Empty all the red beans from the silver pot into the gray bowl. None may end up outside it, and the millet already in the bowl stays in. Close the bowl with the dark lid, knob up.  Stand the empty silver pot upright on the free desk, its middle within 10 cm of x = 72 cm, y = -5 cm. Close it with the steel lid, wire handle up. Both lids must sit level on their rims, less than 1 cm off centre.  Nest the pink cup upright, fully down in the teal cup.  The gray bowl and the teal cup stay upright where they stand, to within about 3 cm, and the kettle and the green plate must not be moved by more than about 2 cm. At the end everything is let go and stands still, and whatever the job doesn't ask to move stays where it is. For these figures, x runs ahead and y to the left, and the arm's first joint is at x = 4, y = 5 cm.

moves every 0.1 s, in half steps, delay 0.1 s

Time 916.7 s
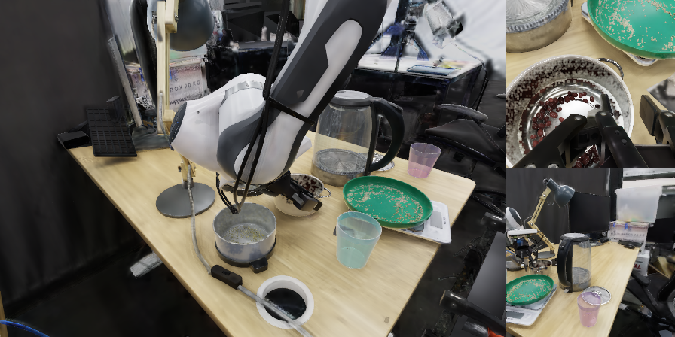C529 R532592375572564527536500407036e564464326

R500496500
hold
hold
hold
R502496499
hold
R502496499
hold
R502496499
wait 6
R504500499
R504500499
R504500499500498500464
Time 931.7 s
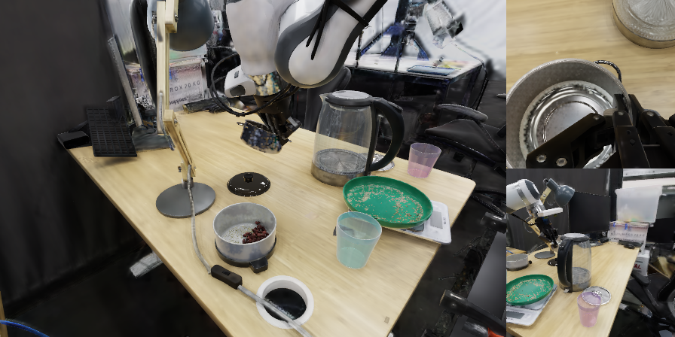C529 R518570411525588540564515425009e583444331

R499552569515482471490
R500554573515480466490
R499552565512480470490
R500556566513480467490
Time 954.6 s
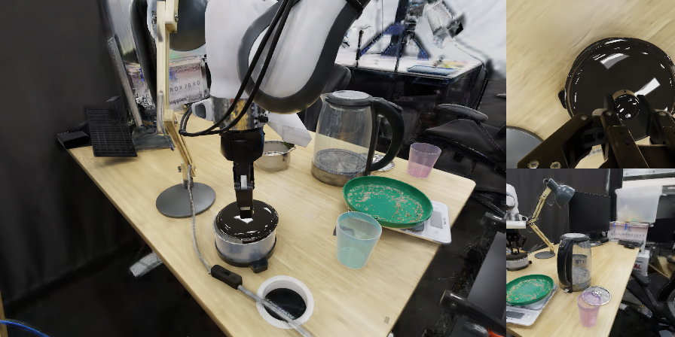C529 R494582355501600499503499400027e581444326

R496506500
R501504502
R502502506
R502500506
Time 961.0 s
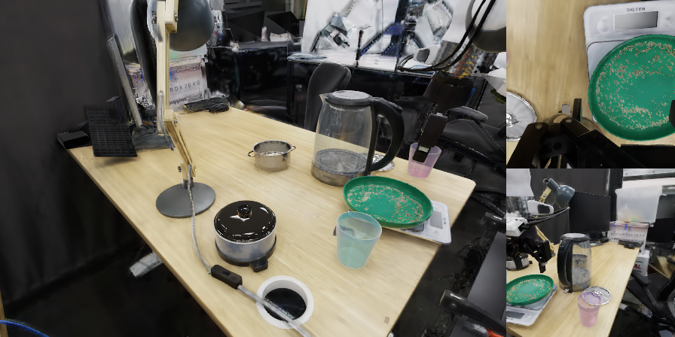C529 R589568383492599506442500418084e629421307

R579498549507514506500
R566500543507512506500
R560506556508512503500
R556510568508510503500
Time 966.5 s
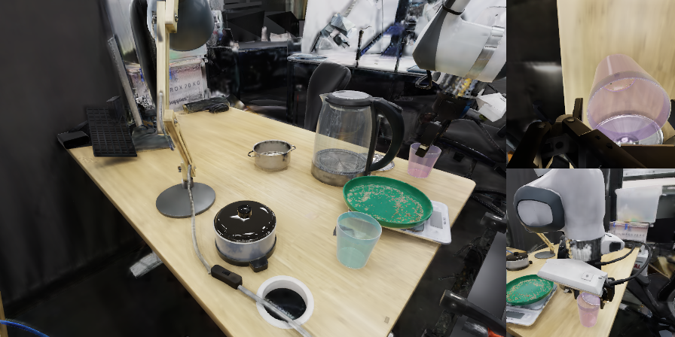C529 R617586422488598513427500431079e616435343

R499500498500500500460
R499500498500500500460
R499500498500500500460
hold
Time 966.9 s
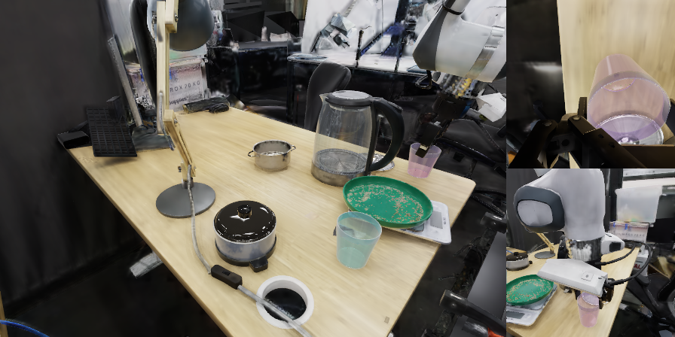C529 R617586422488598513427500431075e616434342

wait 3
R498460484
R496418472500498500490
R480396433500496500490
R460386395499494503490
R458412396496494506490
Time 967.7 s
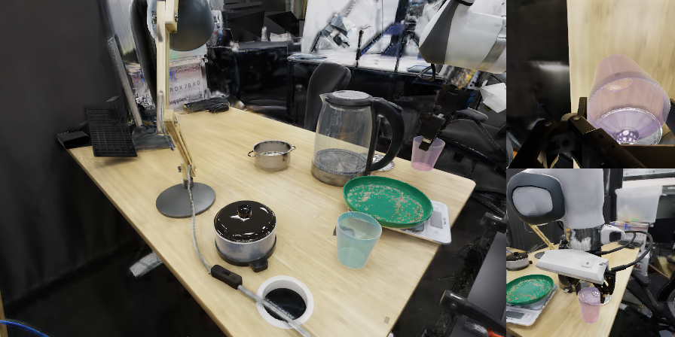C529 R618579421491599514429504430075e618431336

R455432389495496508490
R460450389494496507490
R459458387493494505490
R465464404495496504490
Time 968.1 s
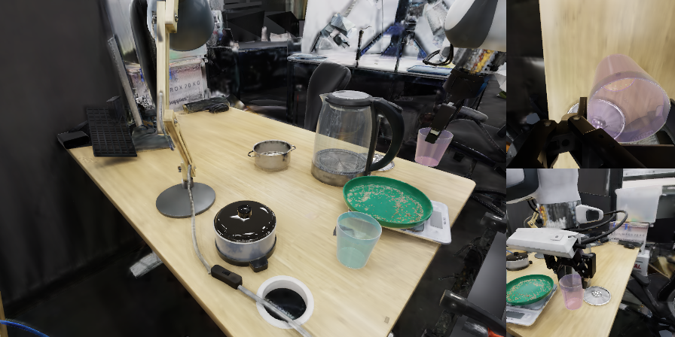C529 R612570409490598514431503428075e625424321

R458464407496496506490
R451464405496494506490
R444464399495494504490
R455470412497494503490
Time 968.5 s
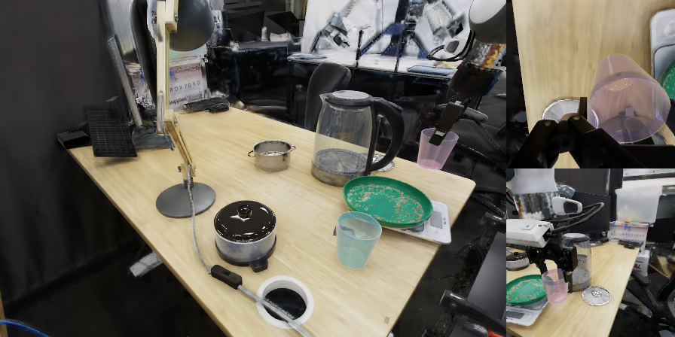C529 R606566398488598513433502426075e631422311

R454472415496494501490
R452474415496494501490
R445476412496492500490
R456478425496494500490
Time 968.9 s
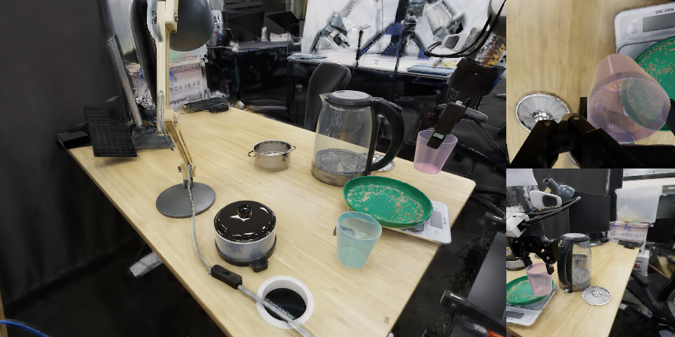C529 R597563388487598513436501423075e635421302

R452482426496494500490
R445484425496492500490
R433486421496492500490
R443488430496492500490
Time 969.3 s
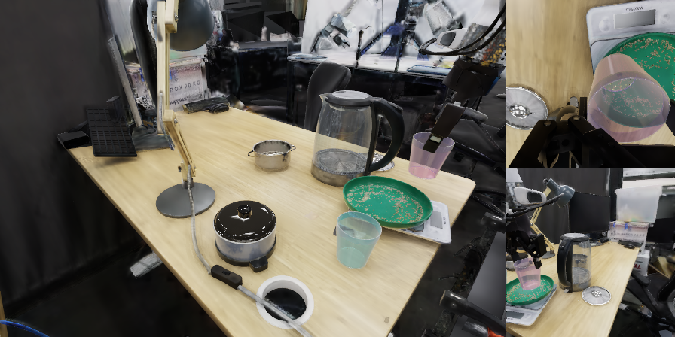C529 R590562380486598512440501420075e637421296

R439490429496492500490
R437490430496492500490
R426492425496492500490
R439494436496494500490
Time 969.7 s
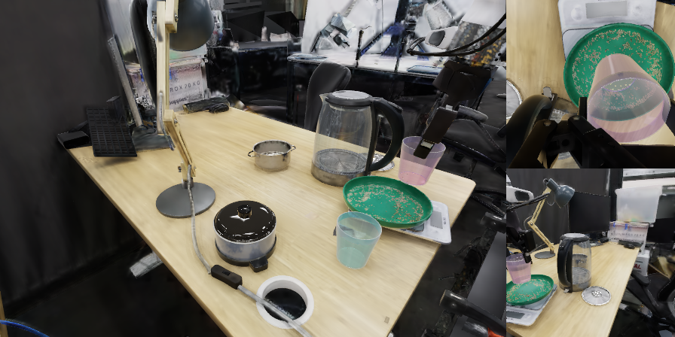C529 R580561372486598512444502417075e638422293

R438494434494494500490
R436494435494494500490
R428494429496494500490
R438494440496494500490
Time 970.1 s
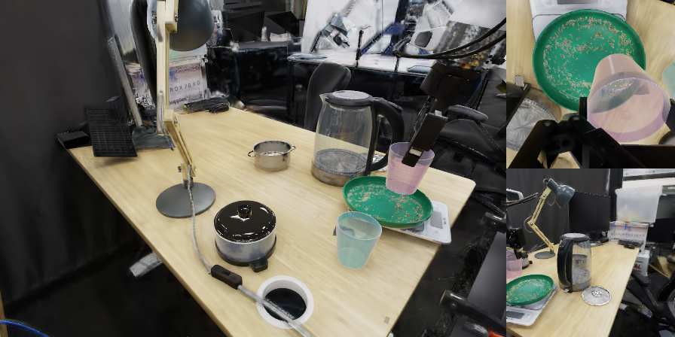C529 R570560364485598511448502414075e637422292

R435496442496496500490
R431498443496496500490
R424500441496496500490
R431504449496496500490
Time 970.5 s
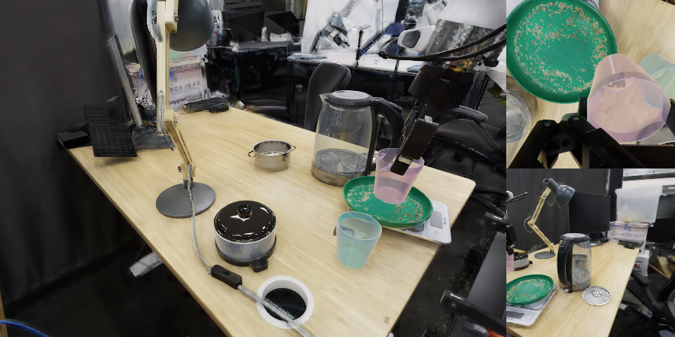C529 R561560357484598511452502412075e636422292

R437508453
R444510461
R450512466495500498490
R455510468
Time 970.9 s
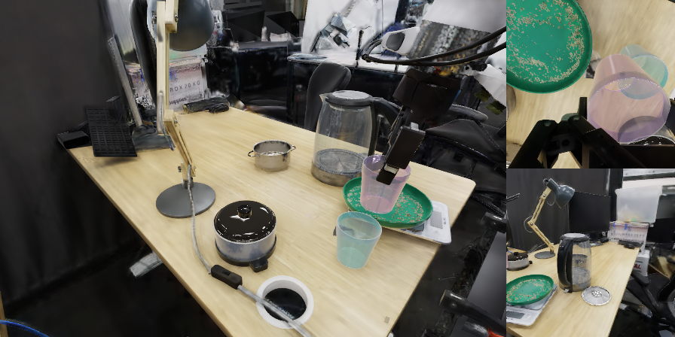C529 R552560350484598510455502411075e633421293

R461510472
R467508476
R472506478
R475506480
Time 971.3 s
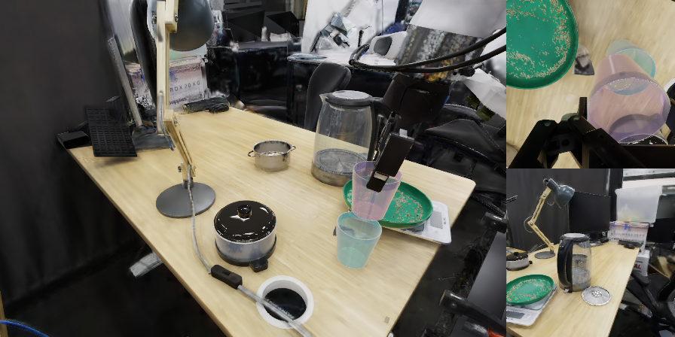C529 R548561347485598509455501410075e630421295

R475504480
R475504480
R478504483498502501490
R484504487
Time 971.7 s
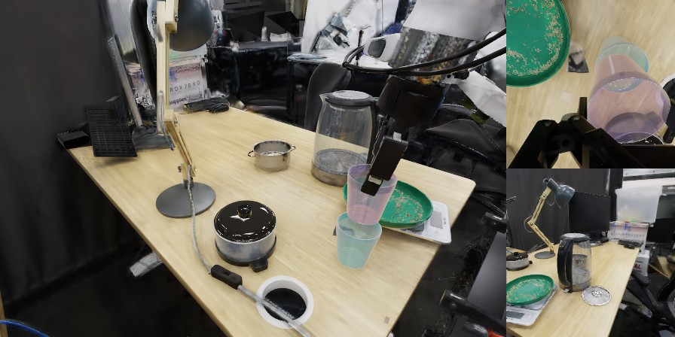C529 R545562346484598509455501411075e628421296

R489504489
R492502490
R494502490
R495500491
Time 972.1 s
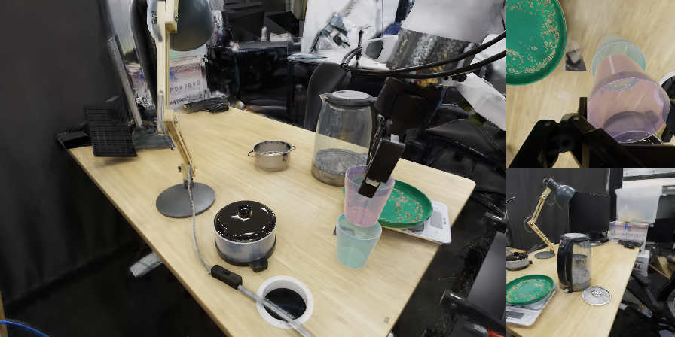C529 R544562345484598509455501411075e627421296

R497500497
hold
hold
R503500503
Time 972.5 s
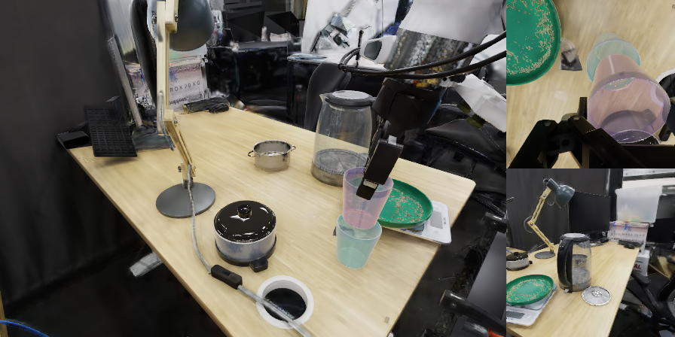C529 R543562344484598508454500411075e627421296

hold
hold
hold
hold
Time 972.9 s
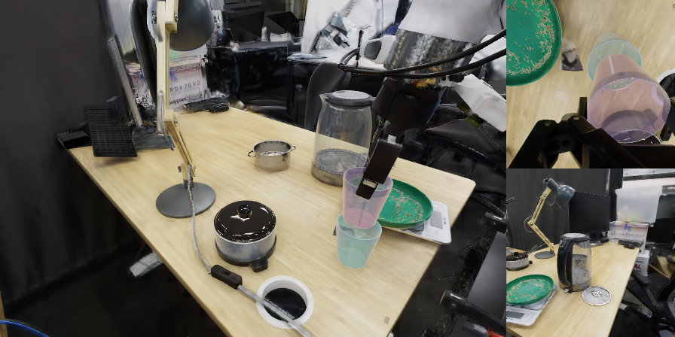C529 R543562344484598508454500411075e627421297

R504514500
R504528500
R504548500
R501564504
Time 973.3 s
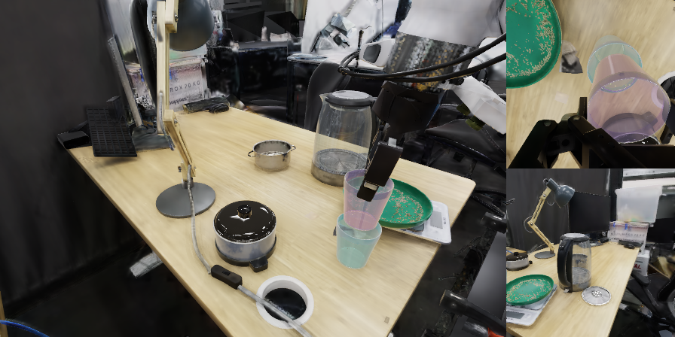C529 R544564344485599508455500411075e625421298

R500570504
R501570504
R501560504
R500540506
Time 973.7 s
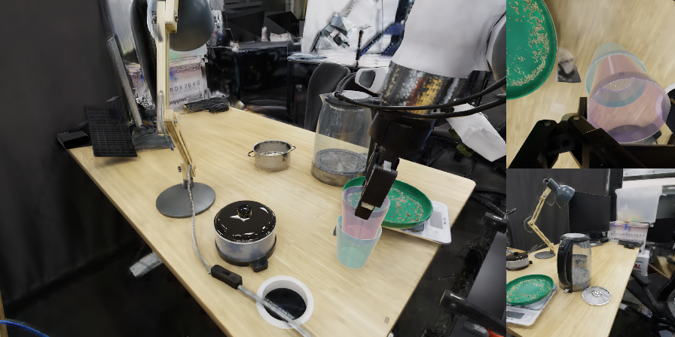C529 R544572343485599507455500411075e617422304

R499532509
R497524510
R497522510
R497522510
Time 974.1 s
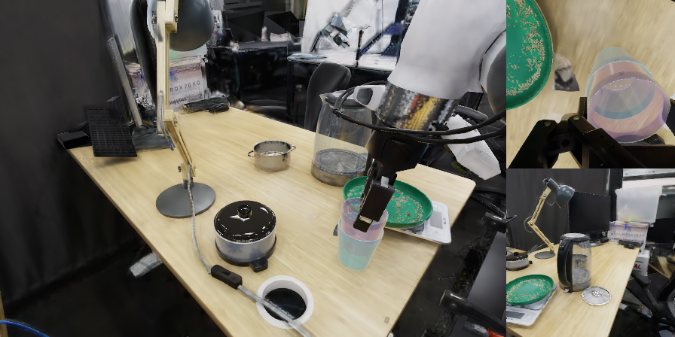C529 R544577343486599507455500410075e612424308

R497522510
R497522510
R496520506
R494514502
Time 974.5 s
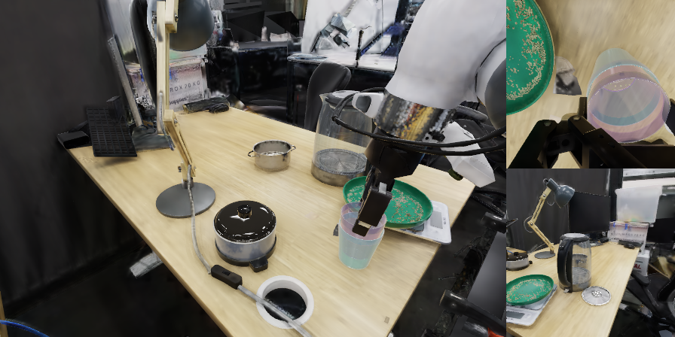C529 R544580344486599507455500411075e609425311

R494508500
R493502498
R494500500
R494500500
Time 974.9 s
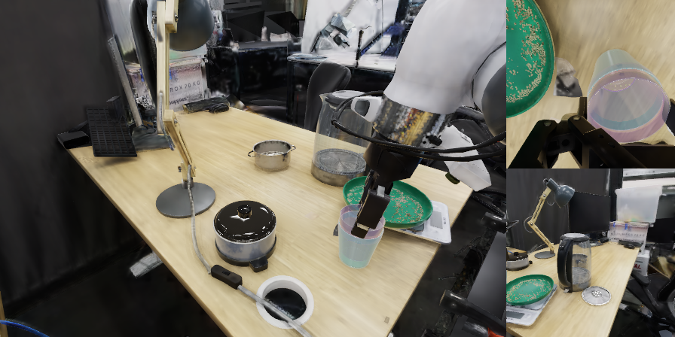C529 R544582344486599507455500411075e607425312

R494500500
R496500500
hold
hold
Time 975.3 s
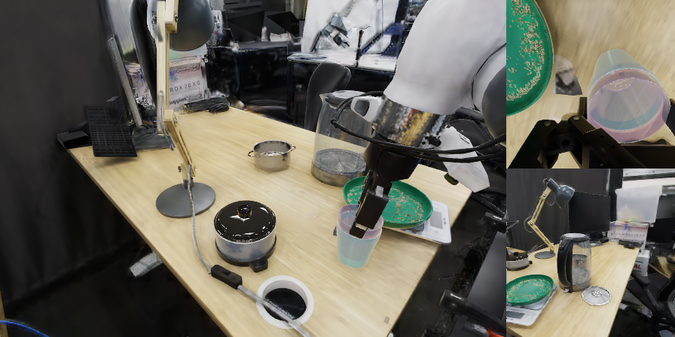C529 R544582345485599508455500411075e607426313

hold
hold
hold
R501500497500500500514
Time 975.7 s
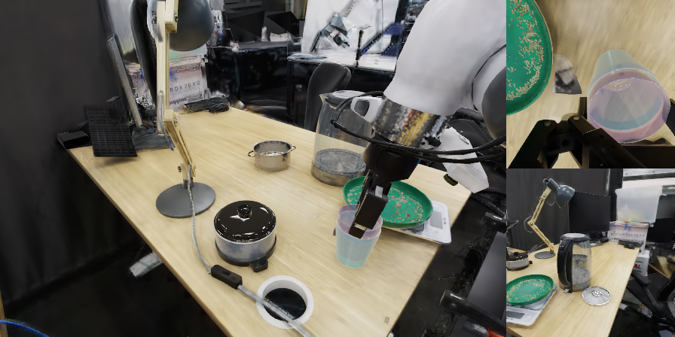C529 R543582345484598508455500411075e606426313

R501500497500500500514
R501500497500500500514
R504500499500500500509
hold
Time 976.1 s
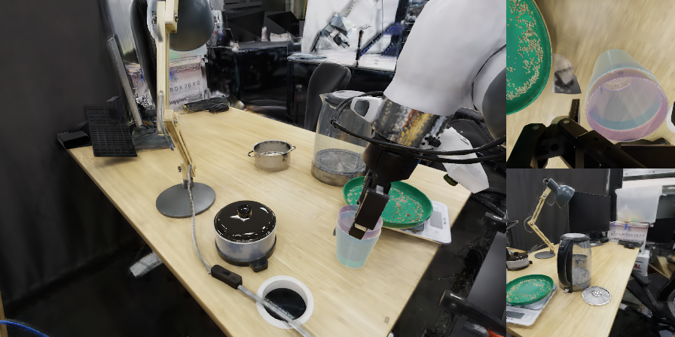C529 R543582344484598508455500411088e606426313

hold
hold
hold
hold
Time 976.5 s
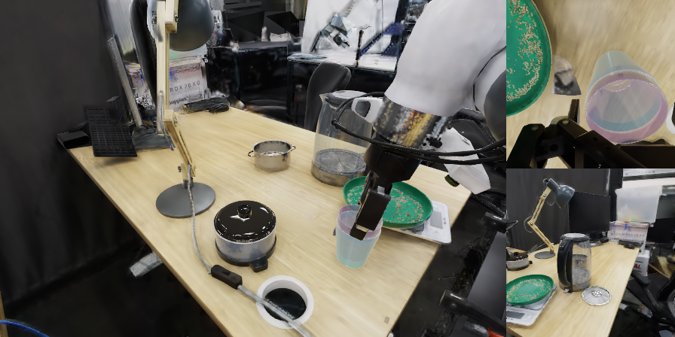C529 R544582344484598508455500411088e607425312

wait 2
R503450503
R506404504500498500500
R532402518500488500500
R558416529500480500500
R584442534500474500500
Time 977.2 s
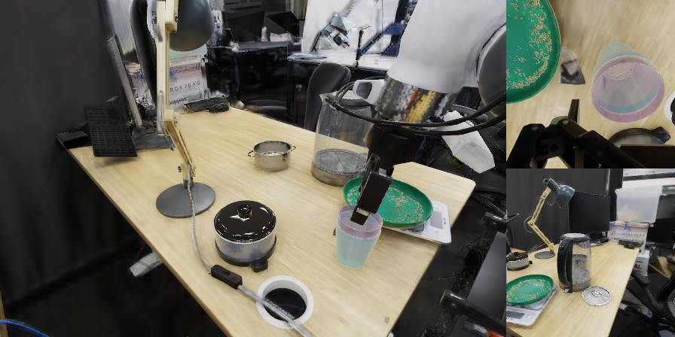C529 R544574347484598508456500410088e614423307

R573470521497480499500
R572486520496478500494
R572492520496476500494
R579496527496472500495
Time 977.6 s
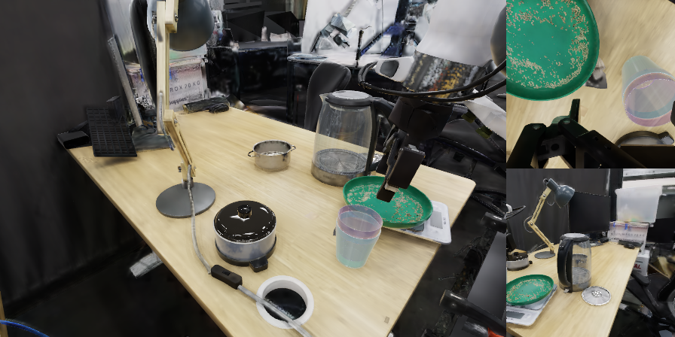C529 R555569353483598508465502406085e625421302

R562494521496478500500
R562492523494476502500
R565492524494474502500
R577492533495472504500
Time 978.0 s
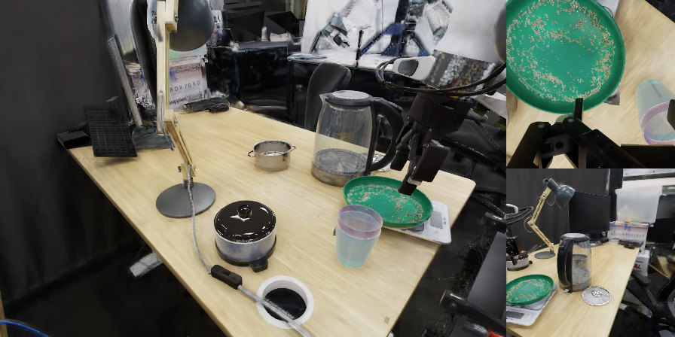C529 R566570358483598506475502403082e631421303

R561492524495478504500
R564492527495476504494
R568492532496474501494
R579492538496470501495
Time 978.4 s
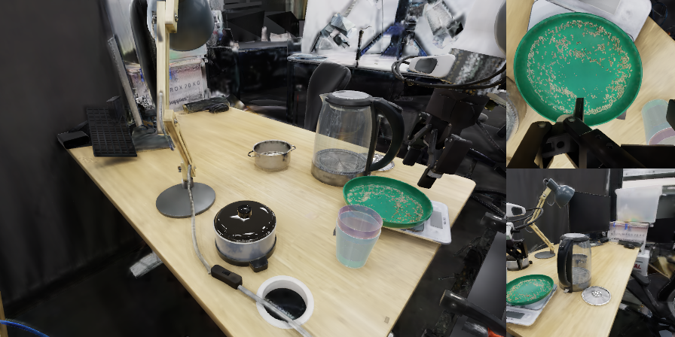C529 R576570363482598504486501401078e636421303

R566492532496476501500
R564492538497476503500
R564492544497474503500
R572492554497470503500
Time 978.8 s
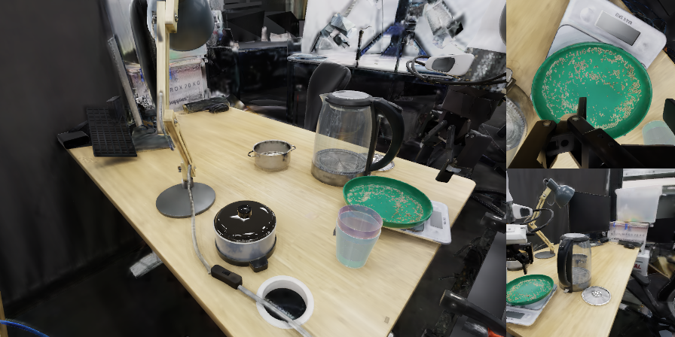C529 R586570368481598501497501400076e640422304

R559492548497476503500
R558496557496474501493e489500521
R557502564498472501493e473500536
R564506576497468499494
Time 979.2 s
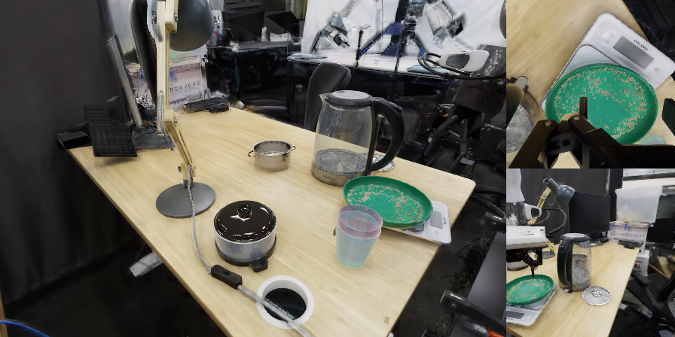C529 R595570375480598499509501400071e642422305

R553508565496476500500
R548514574496474500500
R540516581496472500500
R536520593496468500500
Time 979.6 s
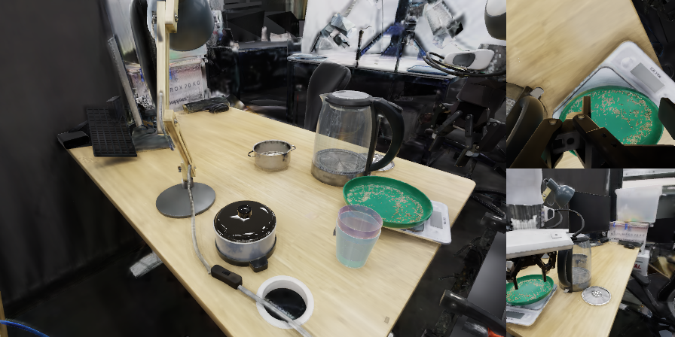C529 R603571384479598497521501402068e638422310

R526518580497474497500
R520522586497474497491
R516524590497472497491
R514526602496470500493
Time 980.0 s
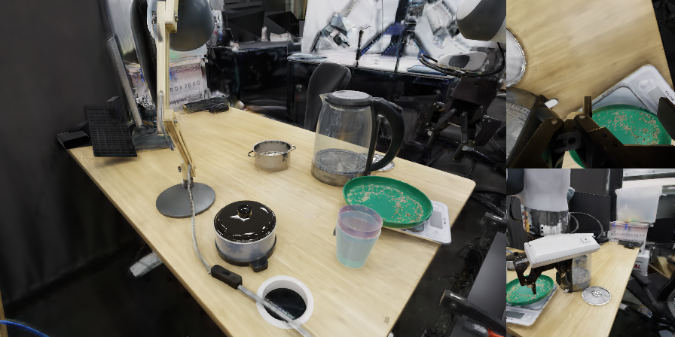C529 R608573394480598494532501405063e628423319

R510524588497476499500
R510526593497476499500
R506530594496474501500
R501530603497472503500
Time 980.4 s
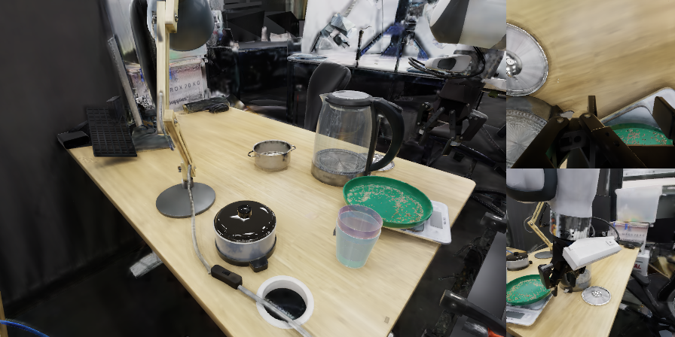C529 R610576405482598492543500410059e616428329

R499526586497476503500
R486534587497478503493
R474540587498478505493
R462544596496478506494
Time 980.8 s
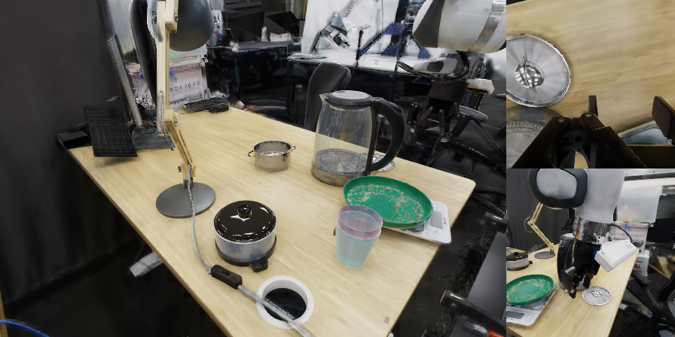C529 R611579416483598490552500415055e608434338

R466538579496482506500
R453542574496488506500e481558567
R440546566498490505500e484556564
R426548565497492508500
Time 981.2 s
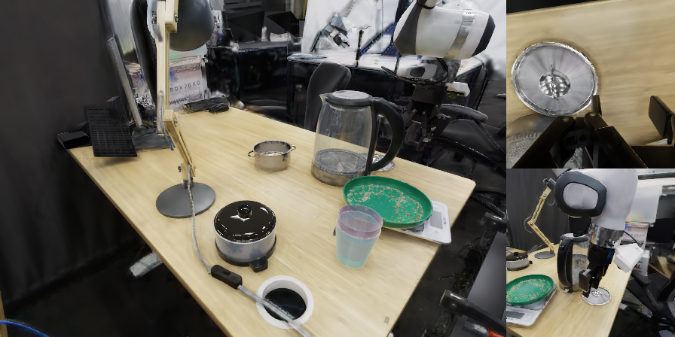C529 R607583427485598488558499419052e604441346

R438540556498496505500
R443544548498498505500
R449546539496500506500
R453546533496500506500
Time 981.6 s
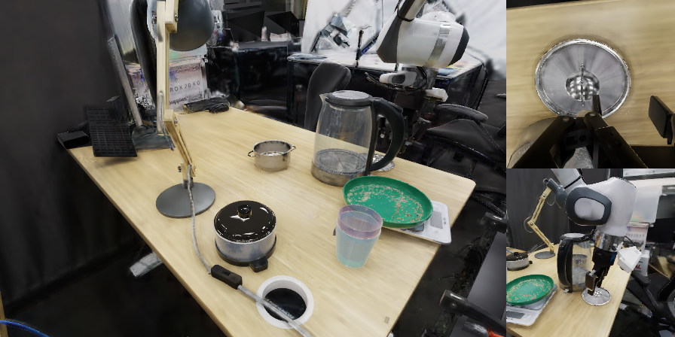C529 R600589433485598488561499421052e601447352

R456542530496500506500
R461536526497502508500e502536533
R462530523497502508500e508530531
R467526521498502507500
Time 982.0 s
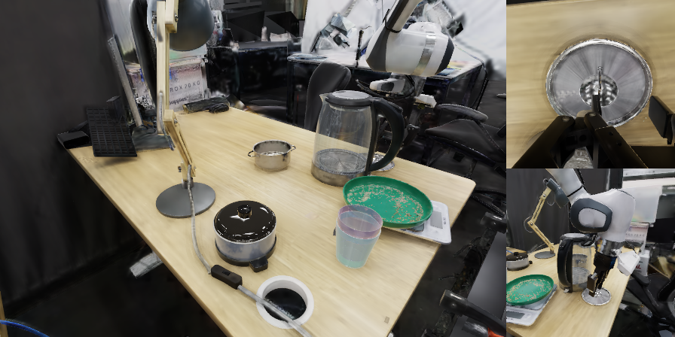C529 R596594436485598487561499421052e599451355

R474520521
R479522517
R482524513
R483528513
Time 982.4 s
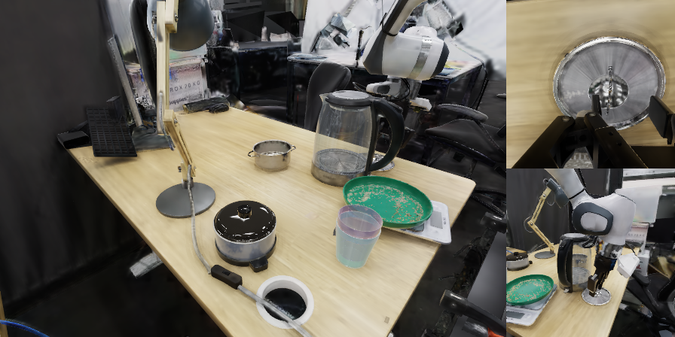C529 R594596437484598487561499420052e600453357

R485524512
R485520512
R485514512
R483510513
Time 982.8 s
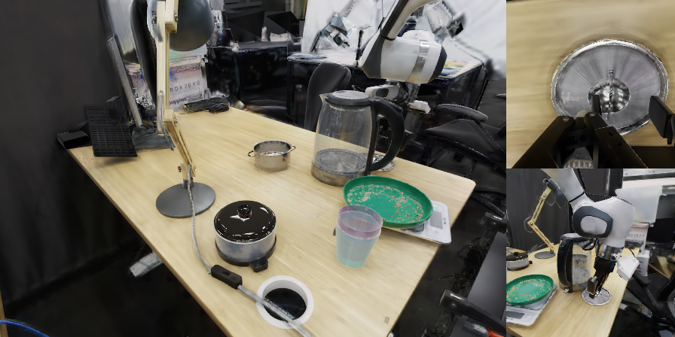C529 R594598437484598486561499421052e599455358

R483508513
R487508511
R490508508
R495506504
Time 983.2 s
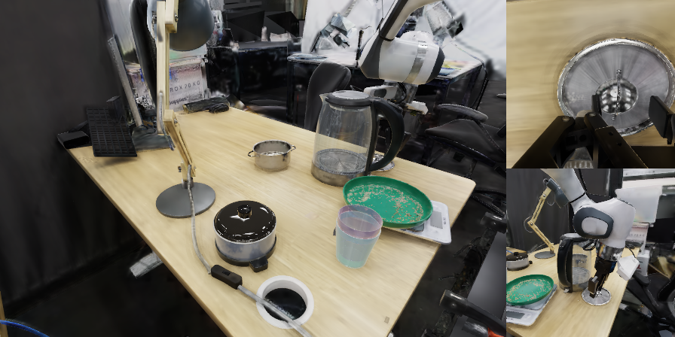C529 R593599438483598487561500420052e600455359

R498504501
hold
hold
hold
